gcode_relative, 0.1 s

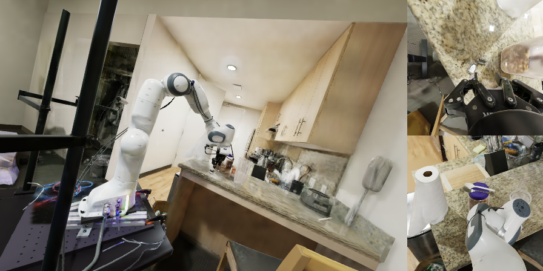R 600 -48 69, 33 25 -91, 93 6 35, 51. Camera -208 -668 344, 68 73 -8, 71 -63 30

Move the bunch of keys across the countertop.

G91 G1 X-3.6 Y0.7 Z-1.2 A2.5 B1.7 C-3.0 S50.8
